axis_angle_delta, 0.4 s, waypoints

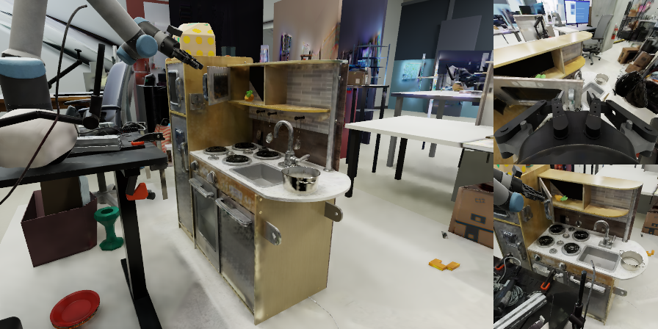R 579 83 476, 66 -53 -54, -63 -78 0, 47. Camera 150 -1117 437, 46 84 -30, 87 -48 0

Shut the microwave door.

position: -0.9 2.7 -1.6; rotation: -0.46 -0.48 -0.74 3.9; gripper: 4.7
